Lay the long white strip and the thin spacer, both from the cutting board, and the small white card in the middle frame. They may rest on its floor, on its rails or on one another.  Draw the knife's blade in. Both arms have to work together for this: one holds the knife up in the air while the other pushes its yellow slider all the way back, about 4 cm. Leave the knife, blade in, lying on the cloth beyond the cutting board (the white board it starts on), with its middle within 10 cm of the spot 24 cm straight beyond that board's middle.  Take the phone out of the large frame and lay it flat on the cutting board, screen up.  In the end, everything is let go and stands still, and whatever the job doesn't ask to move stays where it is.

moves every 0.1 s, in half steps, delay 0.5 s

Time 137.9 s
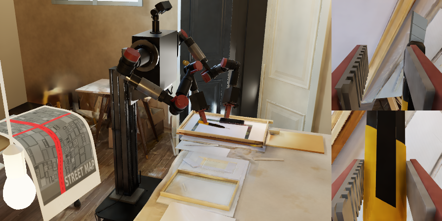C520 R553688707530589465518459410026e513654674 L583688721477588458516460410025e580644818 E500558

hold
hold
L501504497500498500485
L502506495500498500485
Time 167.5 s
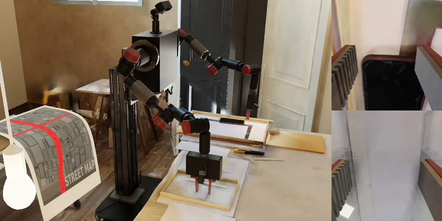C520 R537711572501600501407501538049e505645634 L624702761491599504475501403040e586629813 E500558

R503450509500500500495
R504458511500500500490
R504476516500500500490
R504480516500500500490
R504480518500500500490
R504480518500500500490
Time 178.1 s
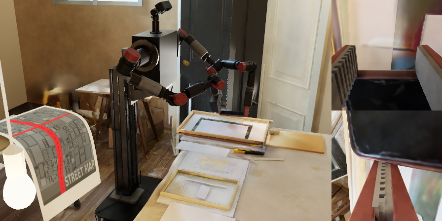C520 R583697773524585548475553419000e511651695 L622698761494600502472500404040e587633816 E500558

R509500495 L494502500 B500482500
R509500496 L494502502 B500482500
R509498496 L494502502 B500482500
R509498496 L492502501 B500482500
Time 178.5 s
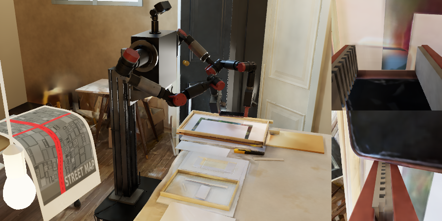C520 R582697770524585548475553419000e510651692 L621698757494600502471500404040e585633813 E500558

R509500495 L493502503 B500481500
R509498495 L494502502 B500481500
R507498497 L494502502 B500481500
R507498495 L494502502 B500481500
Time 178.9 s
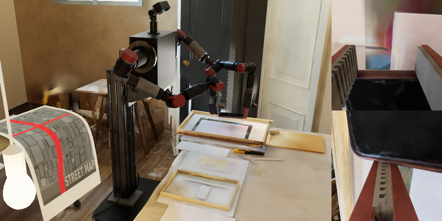C520 R580697766524585548475553419000e509651687 L619698753494600502472501404040e584632809 E500558

R509500495 L494502502 B500482500
R509500495 L494500500 B500482500
R509498495 L494500500 B500482500
R509498495 L493502503 B500481500
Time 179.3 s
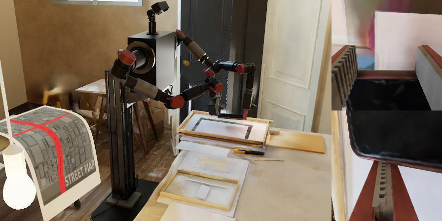C520 R578697761524585548475553419000e507651682 L617698748494600502472501404040e582633804 E500558

R509500496 L493502503 B500481500
R509500496 L494502502 B500481500
R507498497 L494502502 B500481500
R509498495 L492502501 B500482500
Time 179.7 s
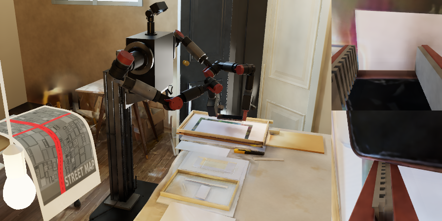C520 R577697756524584548475553419000e505651677 L616698743494600502472501404040e580632799 E500558

R509498495 L492502501 B500482500
R507498495 L494502502 B500482500
R509500495 L494502502 B500482500
R509500495 L494502502 B500481500
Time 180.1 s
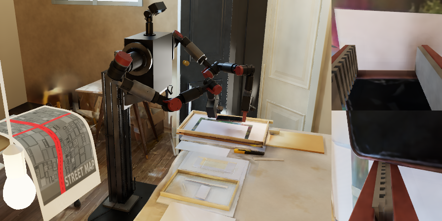C520 R575697751524585548475553419000e503651673 L614698739494600502472501404040e578633794 E500558

R509498496 L494502500 B500481500
R509498496 L494502500 B500481500
R509500495 L493502503 B500481500
R507500495 L493500503 B500482500
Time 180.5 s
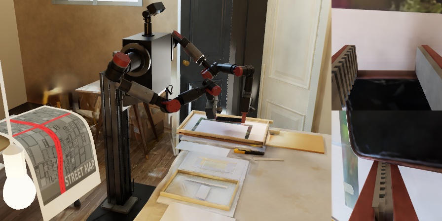C520 R573697747524585548475553419000e501651668 L612698734494600502472501404040e577633790 E500558

R507498497 L494502502 B500482500
R509498496 L494502502 B500482500
R509500495 L494502500 B500482500
R509500495 L494502500 B500481500
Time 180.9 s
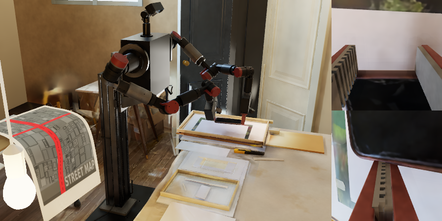C520 R571697742524585548475553419000e500651663 L610698729494600502471500404040e575632785 E500558

R509498495 L493502503 B500481500
R509498495 L493502503 B500481500
R509498496 L494502502 B500481500
R509500496 L494502502 B500482500
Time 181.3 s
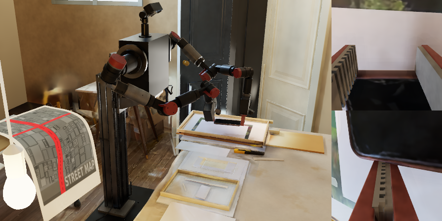C520 R569697737524585548475553419000e498651659 L609698725494600502472501404040e573633780 E500558

R507498495 L492502501 B500482500
R507498495 L494500500 B500482500
R509500495 L494502502 B500482500
R509500496 L494502502 B500481500
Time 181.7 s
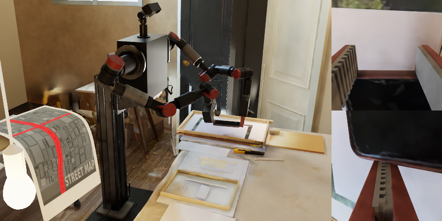C520 R568697733524585548475553419000e496651655 L607698720494600502471500404040e571633776 E500558

R509500496 L494500502 B500481500
R509498495 L493502503 B500481500
R509498495 L493502503 B500481500
R507498495 L494502500 B500482500
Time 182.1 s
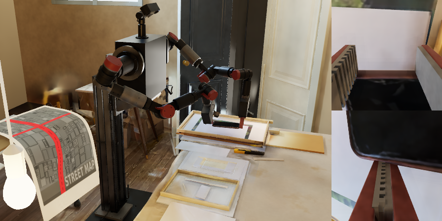C520 R566697728524585548475553419000e494651650 L605698716494600502472501404040e570633771 E500558

R507500495 L494502502 B500482500
R509500496 L494502502 B500482500
R509500496 L494502500 B500482500
R509498496 L494502500 B500481500
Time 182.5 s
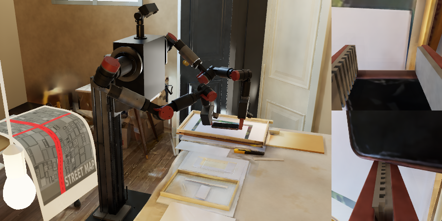C520 R564697723524585548475553419000e492651645 L603698710494600502471500404040e568633766 E500558

R509498495 L494502502 B500481500
R509498495 L493500503 B500481500
R507498497 L492500501 B500481500
R507498497 L494502502 B500482500
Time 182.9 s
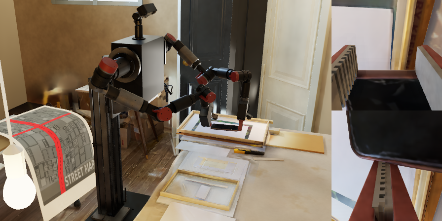C520 R562697718524585548475553419000e491651640 L601698706494600502472501404040e566633761 E500558

R509500495 L494502502 B500482500
R509500495 L494502502 B500482500
R509498495 L494502502 B500482500
R509498495 L492502501 B500486500
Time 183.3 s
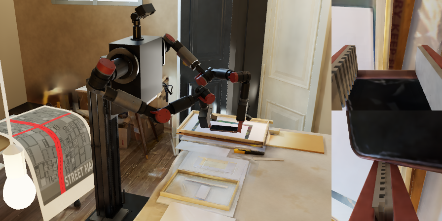C520 R561697714524585548475553419000e489651635 L600698701494600502471500404040e564633757 E500558

R509500495 L492502501 B500491500
R507500497 L494502502
R507498497 L494502502
R509498495 L493502503
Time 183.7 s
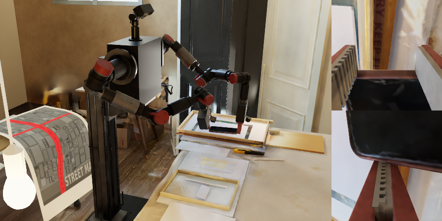C520 R559697710524585548475553419000e487651631 L598698697494600502472501404040e563632753 E500558

R509500495 L494502502
R499502492 L483506496
R491504486499504498500 L474508488501502502500
R487508483 L472508487
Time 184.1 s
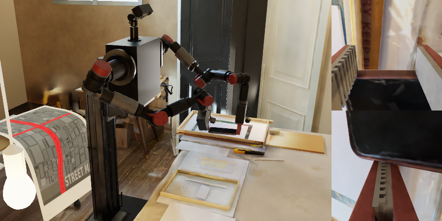C520 R558697706524585548475553419000e486651628 L597698694494600502472500404040e561633750 E500558

R485508484499504498500 L469508486501502502500
R485508484499506498500 L469510486
R487508482499506498500 L470510488501502504500
R487508482 L470510488
R493504488 L478506491501502502500
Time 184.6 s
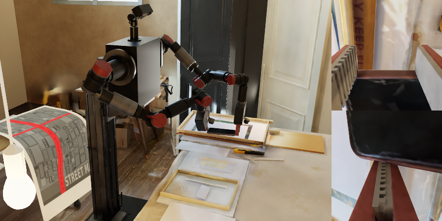C520 R556698706524585548474553419000e485653627 L595698693494600502471500404040e561634749 E500558

R493506488499504498500 L478506491
R488506485499506498500 L472508489501502502500
R485508482 L469510486
R487508482499504498500 L469510486501502502500
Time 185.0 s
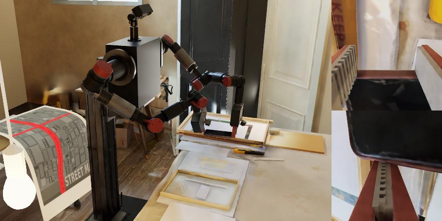C520 R551699703525584547472553420000e481658624 L590700689494600502469500405040e559636747 E500558

R487506483499506498500 L472508487501504502500
R485508484499506498500 L472508487
R487508483 L470510488
R493506486 L476508492501502502500
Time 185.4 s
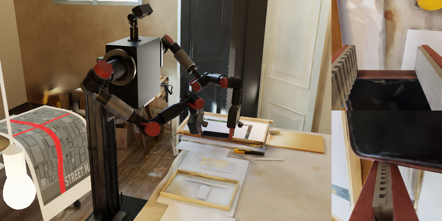C520 R547701701526584547471553420000e477661622 L585701686494600502467500406040e557637746 E500558

R493506488497504499500 L478508491
R491508486497506499500 L474510488503504501500
R487510483499506498500 L472512487
R487510483 L472512487501502504500
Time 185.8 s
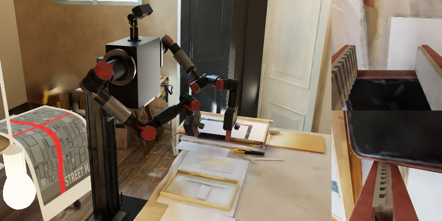C520 R542702699527584546469553421000e473665620 L581703683494600502465500406040e555639744 E500558

R487512483499506498500 L472512487501502504500e477516485
R487510483499506498500 L472510487501504502500e475518486
R496506489 L478508493
R501514491 L484516497
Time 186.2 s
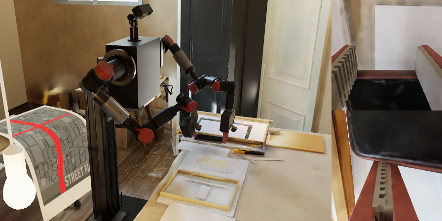C520 R539704697528585545467553421000e470667619 L576704681495600503463501407040e553640742 E500558

R500522489 L486524497
R500522489 L486524497
R503524490 L489526500
R506528493 L492528501
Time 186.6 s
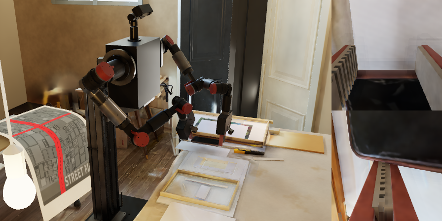C520 R535706695529584545466553422000e465670617 L572706678494600503461501408040e549642740 E500558

R509516495 L494518502
R509504495 L494508502e488510496
R509504495 L494506502e485510495
R507506495 L493508503
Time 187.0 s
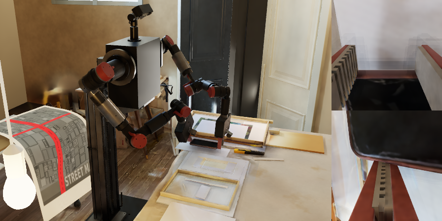C520 R533709694529584545466553423000e463671616 L571710677494600503460501408040e548643739 E500558

R507506495 L493508503
R497502499 L499504498
R489498504 L507502495
R487492505 L509500496
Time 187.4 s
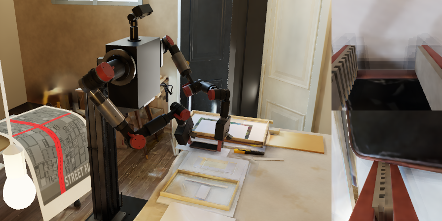C520 R533713694529584545466553423000e461672615 L570714677494600503461501408040e546645739 E500558

R483484506 L511500496
R483484506 L511500496
R489480504500500500514 L507496495
R493474503500500500508 L505494496
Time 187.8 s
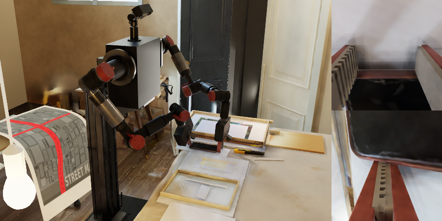C520 R533714694530584544465553423000e460672615 L570715677493600504461501408040e546645738 E500558

R495472504 L505494496
R495474504 L506494498
R494472502 L506494498
R494474502 L506494498
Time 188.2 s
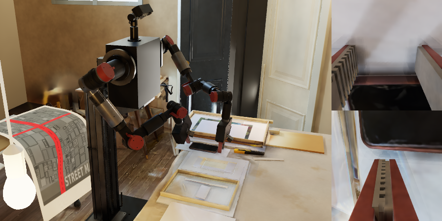C520 R531711694532584543465553423003e459673616 L571715677492600505460502408040e546643736 E500558

R494470502500500500515 L511468494
R493464505500500500515 L516442492
R495462504499500498524 L516438492500500500510
R494460502499500498517 L512440493500500500510
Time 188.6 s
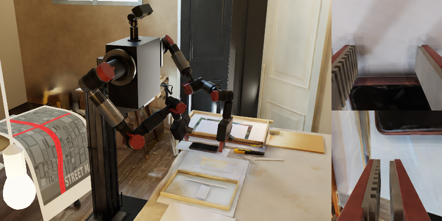C520 R529705695532584543465553423006e460672617 L572714676492600505460502408040e547641735 E500558

R494460502500500500524 L511440496500500500514
R495462504500500500516 L511440496499500498511
R495462504500500500524 L511444494499500498515
R493460505500500500516 L511444494500500500511
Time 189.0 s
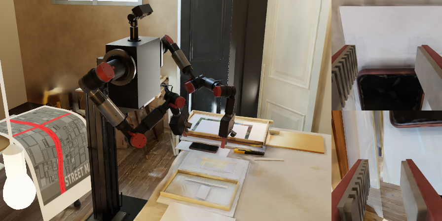C520 R527700695532584543465553423021e462671618 L575708675492600505461502408040e548638734 E500558

R497476503500500500508 L507466495
R500494500 L502492499
hold
hold
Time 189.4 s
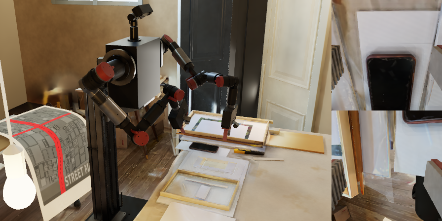C520 R526692696532584543465553422053e465669621 L577695674492600505461502408059e551631732 E500558

hold
hold
hold
hold
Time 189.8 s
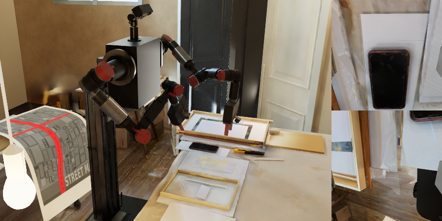C520 R525686697532584543465553422069e467668623 L579688673493600505461501408070e552627731 E500558

hold
hold
hold
hold
